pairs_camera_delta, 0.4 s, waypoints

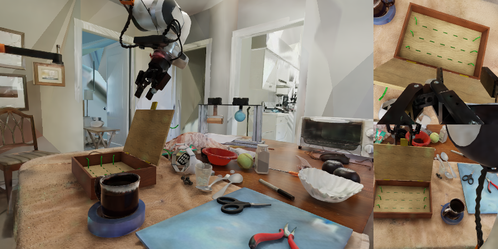R -149 -99 662, -39 89 -25, -80 -19 57, 50. Camera 233, 3 -100 -9

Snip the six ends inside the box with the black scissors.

position x=+10 y=+16 z=-59 rotation rx=+12.0 ry=-19.4 rz=+1.1 grip=-1
